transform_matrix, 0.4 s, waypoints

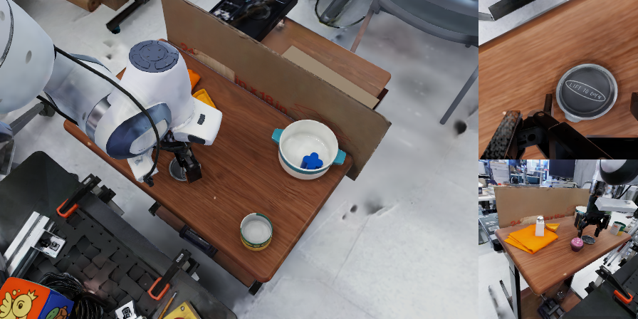R 509 23 22, 0 0 -100, 35 94 0, 80. Camera 300 -309 792, 34 28 -90, 65 -76 0
matrix: -0.936 0.353 0.000 0.509 0.353 0.936 -0.002 0.023 0.000 -0.002 -1.000 0.022; gripper: 0.080

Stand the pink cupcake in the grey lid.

matrix: -0.935 0.353 0.000 0.486 0.353 0.935 -0.003 0.096 -0.001 -0.003 -1.000 0.103; gripper: 0.073
